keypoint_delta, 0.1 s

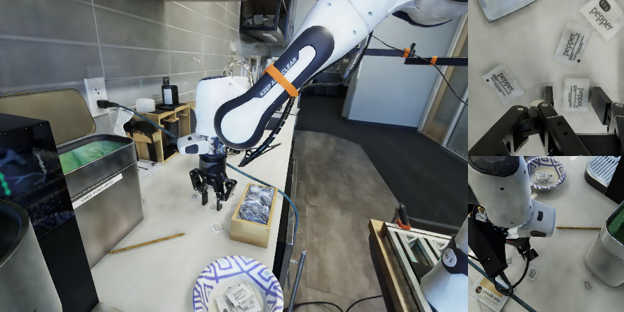R -41 390 540, 0 100 0, 89 0 -46, 46. Camera 400, 2 40 92, 100 -6 0

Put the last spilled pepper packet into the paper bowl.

R501506499496500505502500497
